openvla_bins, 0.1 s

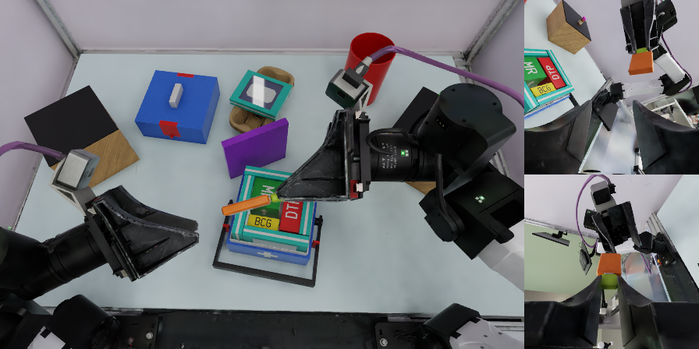R 30 16 390, -100 0 5, 4 13 99, 21. L -99 71 425, 89 -44 16, 22 10 -97, 54. Camera 707, -1 -45 -89

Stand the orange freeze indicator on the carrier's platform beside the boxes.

128 128 128 128 128 128 0 127 123 125 122 136 121 159
